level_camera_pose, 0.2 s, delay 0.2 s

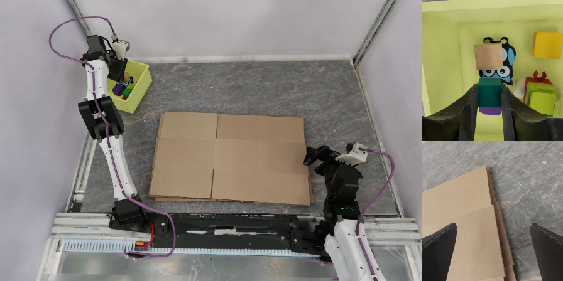R 335 860 403, 13 24 96, 90 38 -21, 85. L -428 904 797, 8 81 58, 92 16 -35, 24. Camera 977, -4 88 47, 100 4 0
R584715351513524596590538479085 L393726449508581558592516465024

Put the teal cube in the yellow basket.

L393731451508581558592516465000
